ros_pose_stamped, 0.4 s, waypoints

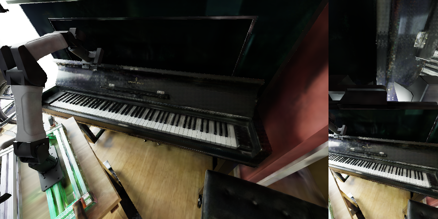R 420 404 216, 51 31 -80, -68 -43 -60, 64. Camera 229 -495 537, 48 54 -69, 72 -69 -4
pose: {position: {x: 0.4200, y: 0.4037, z: 0.2157}, orientation: {x: -0.830, y: 0.460, z: -0.155, w: 0.276}}
gripper: {position: 0.0645}

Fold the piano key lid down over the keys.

pose: {position: {x: 0.4327, y: 0.4054, z: 0.2037}, orientation: {x: -0.820, y: 0.478, z: -0.158, w: 0.271}}
gripper: {position: 0.0517}
